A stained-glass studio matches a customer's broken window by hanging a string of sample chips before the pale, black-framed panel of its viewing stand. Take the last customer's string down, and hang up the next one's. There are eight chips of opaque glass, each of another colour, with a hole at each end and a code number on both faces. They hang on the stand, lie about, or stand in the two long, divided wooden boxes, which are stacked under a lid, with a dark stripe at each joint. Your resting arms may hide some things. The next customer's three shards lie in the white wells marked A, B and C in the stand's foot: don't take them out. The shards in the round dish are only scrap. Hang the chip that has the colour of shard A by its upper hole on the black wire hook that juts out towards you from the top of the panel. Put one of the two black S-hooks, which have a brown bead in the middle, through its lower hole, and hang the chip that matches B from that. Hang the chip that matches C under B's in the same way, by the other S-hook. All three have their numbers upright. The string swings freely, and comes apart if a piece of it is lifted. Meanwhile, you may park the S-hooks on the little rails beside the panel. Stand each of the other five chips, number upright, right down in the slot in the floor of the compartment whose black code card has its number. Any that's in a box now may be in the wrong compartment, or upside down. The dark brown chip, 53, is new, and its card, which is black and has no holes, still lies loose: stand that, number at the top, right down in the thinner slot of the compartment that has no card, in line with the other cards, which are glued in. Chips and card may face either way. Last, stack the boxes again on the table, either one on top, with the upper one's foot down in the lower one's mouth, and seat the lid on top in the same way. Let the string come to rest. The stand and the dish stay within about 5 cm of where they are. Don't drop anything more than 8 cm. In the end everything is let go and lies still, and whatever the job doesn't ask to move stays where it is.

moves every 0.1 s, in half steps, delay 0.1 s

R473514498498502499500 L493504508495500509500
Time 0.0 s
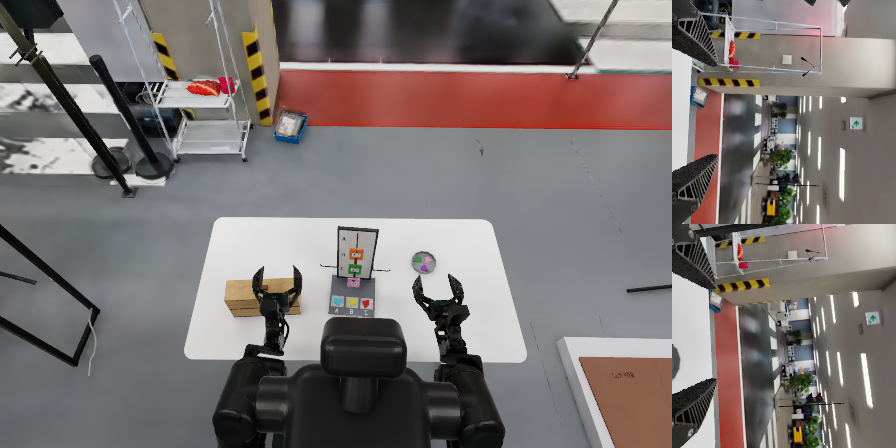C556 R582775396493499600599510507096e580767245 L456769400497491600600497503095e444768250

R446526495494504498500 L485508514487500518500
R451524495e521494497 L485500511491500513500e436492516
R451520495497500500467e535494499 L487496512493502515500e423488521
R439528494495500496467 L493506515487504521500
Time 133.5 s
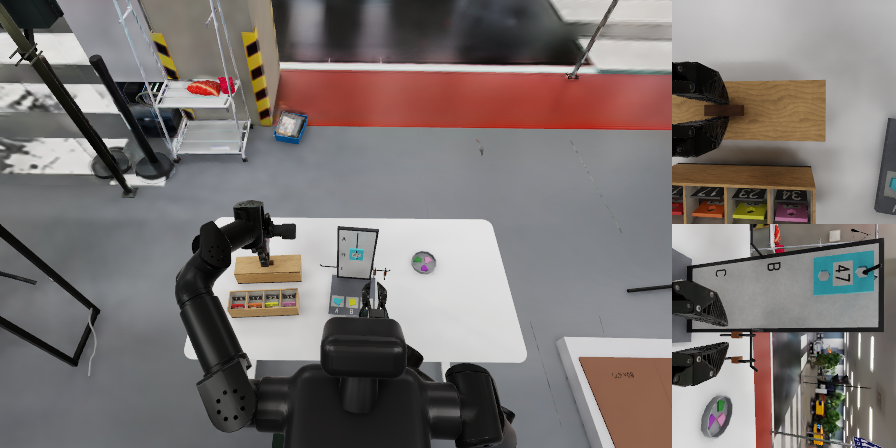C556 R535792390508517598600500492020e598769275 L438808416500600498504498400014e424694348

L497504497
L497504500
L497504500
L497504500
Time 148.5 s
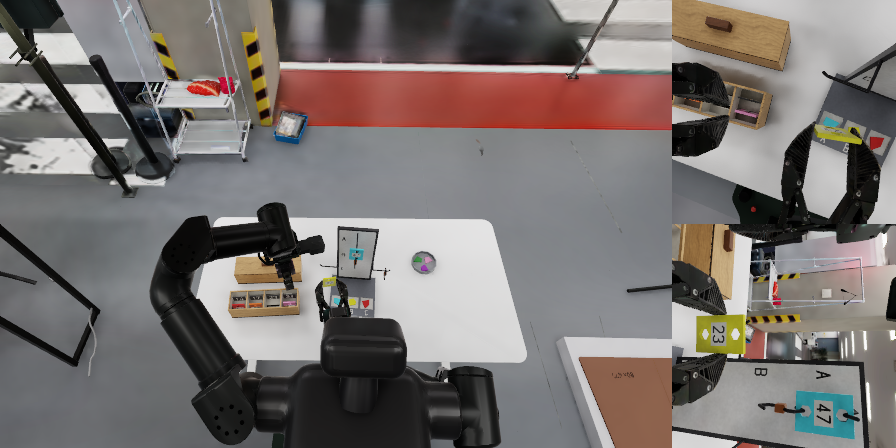C556 R499786390487515598599501513044e586771291 L462785383501600497529497404013e417674340

R573480505498522499490 L435528489496508499500
R550486504498516499490 L455520490497506500500
R544490501498514499490 L455522490497506500500
R551486502497516500490 L444524494497510500500
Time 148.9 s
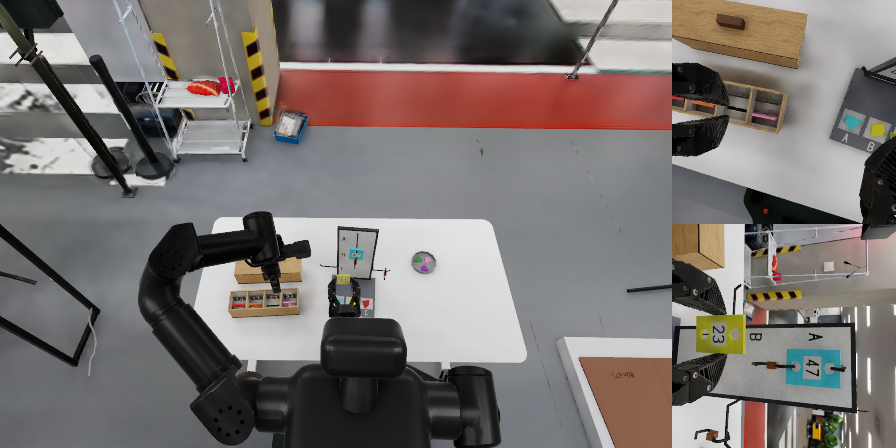C556 R512783391501516599600501499044e589771289 L450790382501600495522495403013e410676335

R558486503496518499490 L431530488496508499500
R533490502498512499490 L431530488496508499500
R510498501 L431532488496508499500
L431532491496508499500
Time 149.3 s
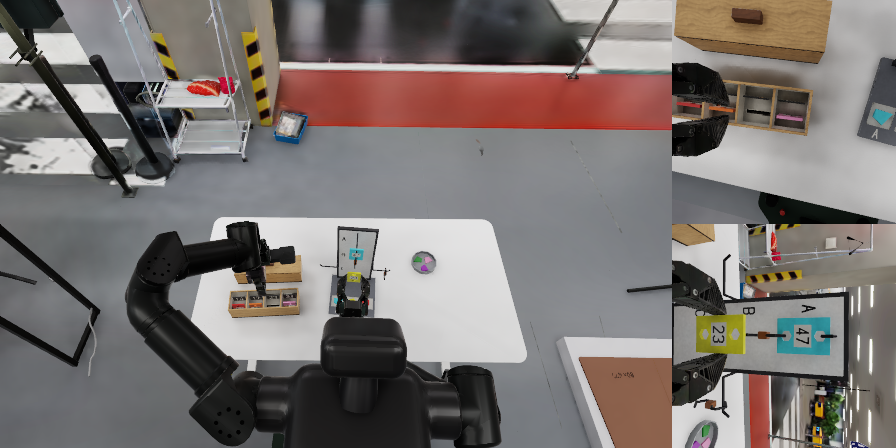C556 R518781392508517598600500492044e589771288 L438796380501600493516493402013e405678331

L430530489494508500500
L436528492496508499500
Re495504488 L446524492497506500500
Re493504486 L456520493497504500500
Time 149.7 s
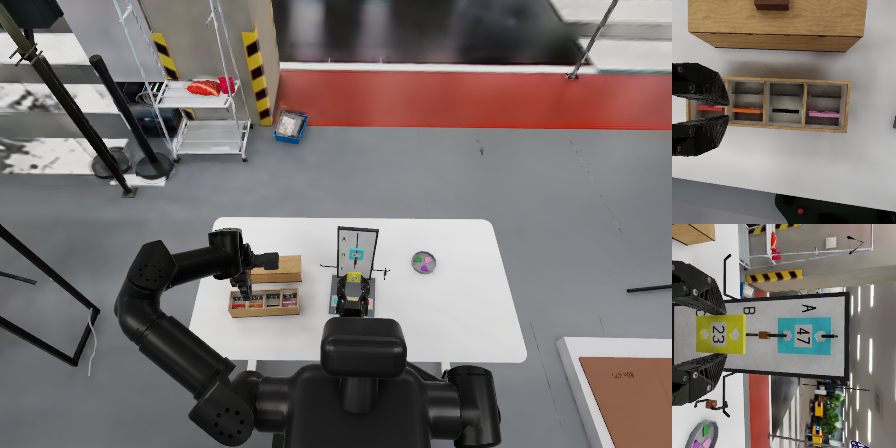C556 R518781392508517598600500492044e589771287 L425802379501599489510489401013e400681327

L466514497
L470512498500504500500
L477510496
L483508496498502499500
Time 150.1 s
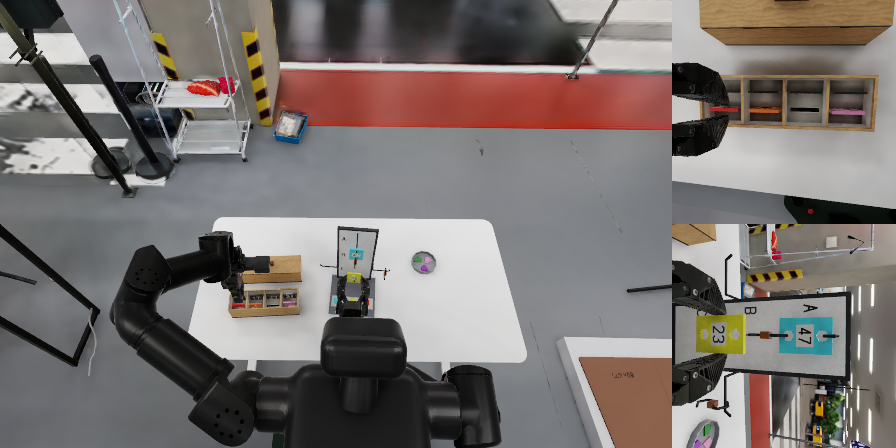C556 R518781392508517598600500492044e588771287 L419804378501599489507489401013e398683325

L484506500
L484506500500502500500
L484508497
L486508495497502500500
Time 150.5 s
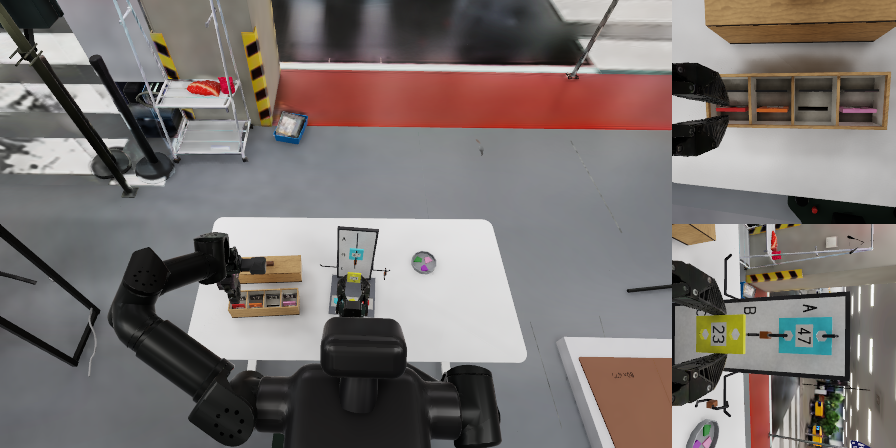C556 R518781392508517598600500492044e588771286 L416805378501599488506488401013e397684324

L490504499
L494502500e494510495
Le492508493
L504500498
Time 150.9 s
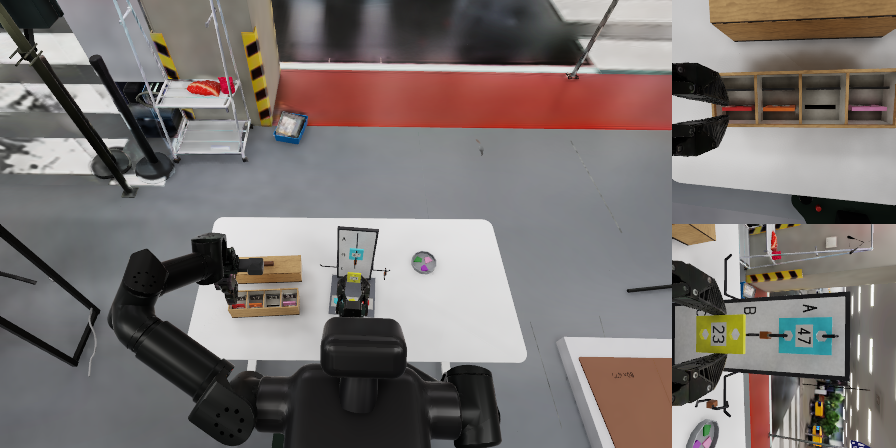C556 R518781392508517598600500492044e588771286 L415806378500599487506487401013e397685324

L506500500
hold
hold
hold
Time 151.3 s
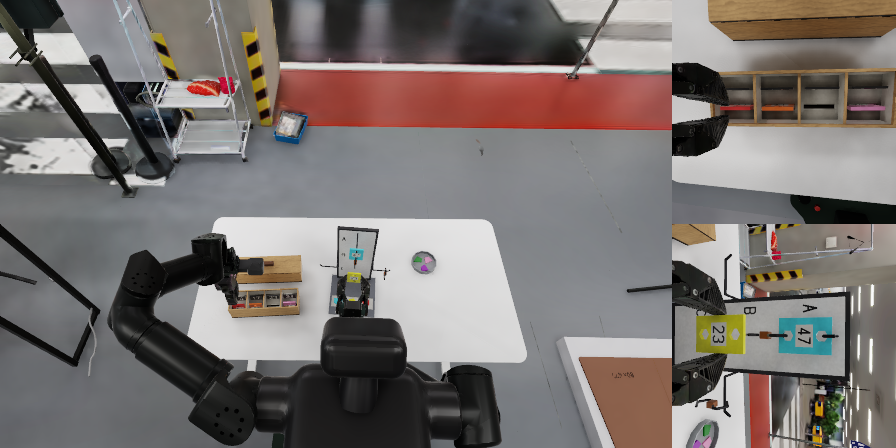C556 R518781392508517598600500492044e588771287 L415806378500599488505488401013e397686324

R501492508 L501516498
R501486517 L502534494
R502486523 L502536494
R503492524 L501530498
R503500521 L500522506
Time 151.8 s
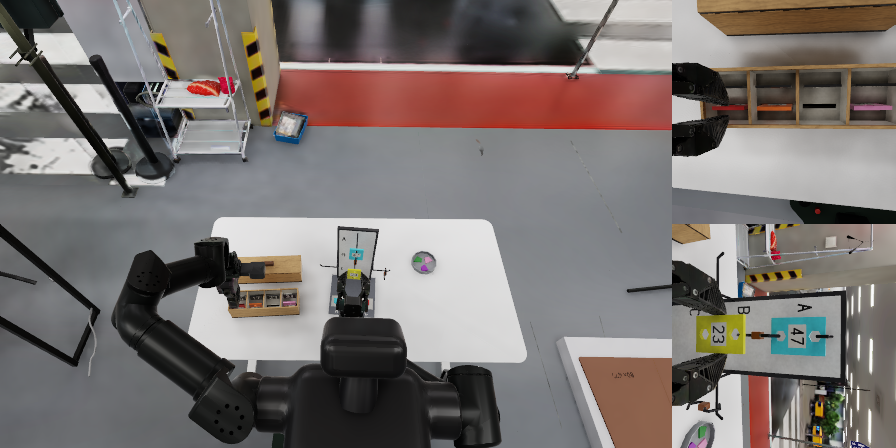C556 R518780395508517598600500492044e588771288 L416812377500599488505488401013e398688326

R503502521 L500518506
R501504520 L502510501500498500488
R501504520 L501506498500500500488
R503506518 L500502497500500500493
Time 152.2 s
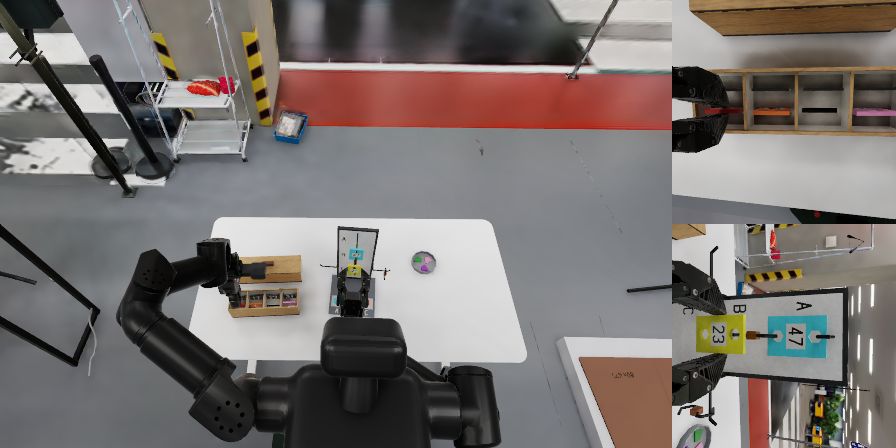C556 R518780398508517598600500492044e587771290 L416814378501599488506488401005e398689327

R502508515
R502510513 L500486503
R502510513 L502470507
R500506506e507496514 L502458507
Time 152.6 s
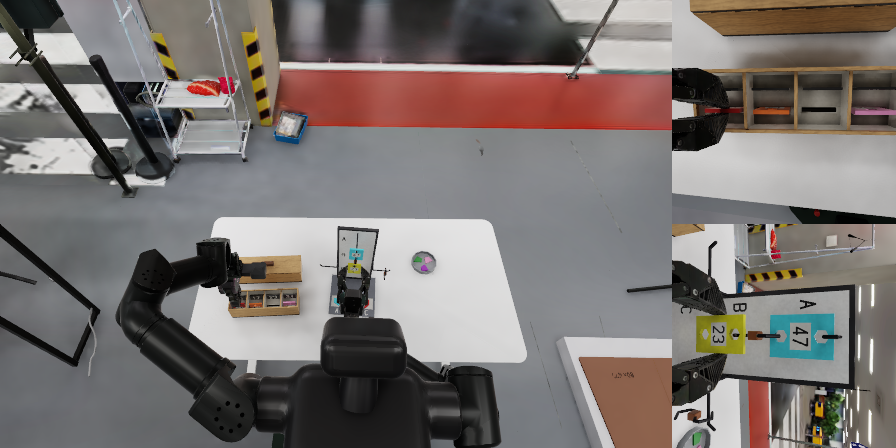C556 R518782401508517598600500492044e587771291 L416811378501599487506487401005e398688327

R501504498e508496512 L500456506
R500504494 L500450503
R501506496 L499450502
R501504498 L499464502
